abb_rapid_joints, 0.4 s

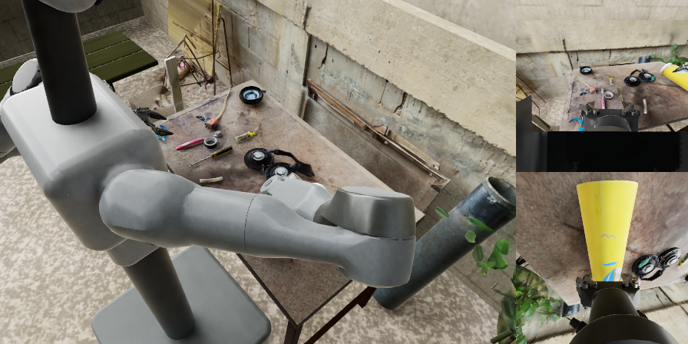R joints 51 32 -124 124 -47 -15 -36, 452 -210 61, 57 13 -81, 7 98 21, 88. L joints 117 -69 -72 -136 -24 33 32, 295 328 134, 78 -23 -58, -28 -96 0, 89. Camera -75 -571 926, 44 50 -75, 75 -66 0
T_ROB_R: MoveAbsJ [51.3,32.1,-123.6,124.5,-47.5,-15.1,-36.1], vmax, fine, tool0;
T_ROB_R: g_MoveTo 88.4;
T_ROB_L: MoveAbsJ [117.0,-68.8,-71.7,-136.2,-23.6,32.9,31.8], vmax, fine, tool0;
T_ROB_L: g_MoveTo 89.4;

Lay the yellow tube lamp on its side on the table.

T_ROB_R: MoveAbsJ [51.3,32.0,-123.8,124.5,-47.6,-15.0,-36.1], vmax, fine, tool0;
T_ROB_R: g_MoveTo 89.4;
